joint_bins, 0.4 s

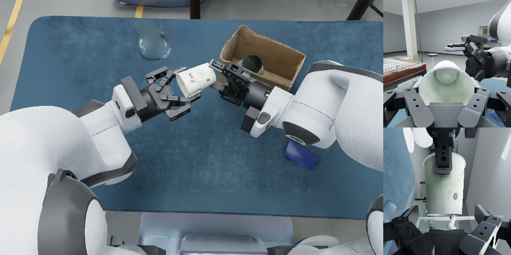R joints 20 -3 -8 -155 129 109 67, 470 20 283, 51 86 0, 1 -1 100, 85. L joints -11 -7 17 -160 -110 103 110, 446 73 280, 48 -87 0, -87 -48 0, 66. Camera 20 60 1041, 37 1 -93, 0 -100 -1

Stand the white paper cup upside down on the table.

131 133 131 134 133 130 127 255 128 128 128 128 128 128 128 197
